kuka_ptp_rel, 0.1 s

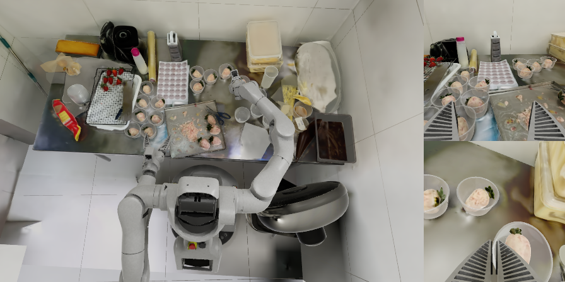R joints 25 -34 -85 -72 96 -46 -36, 755 -171 82, 61 -2 -79, 25 -94 22, 7. L joints 128 -2 -8 -163 -5 17 -5, 340 260 177, 93 1 -37, 0 -100 -2, 119. Camera -40 -36 1334, 30 0 -95, 5 -100 2

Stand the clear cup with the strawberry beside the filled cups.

R: PTP_REL {A1 0.82, A2 3.75, A3 -1.20, A4 6.96, A5 -2.45, A6 0.28, A7 4.62}
R: GRIP(4.7)
